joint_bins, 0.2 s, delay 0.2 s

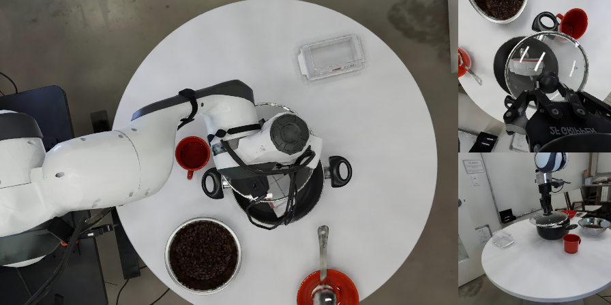R joints -2 36 2 -98 -3 134 -16, 669 -12 200, -2 -1 -100, -29 96 0, 46. Camera 547 -76 1386, 2 7 -100, 98 -22 1

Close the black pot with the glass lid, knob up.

125 131 128 130 128 129 124 16
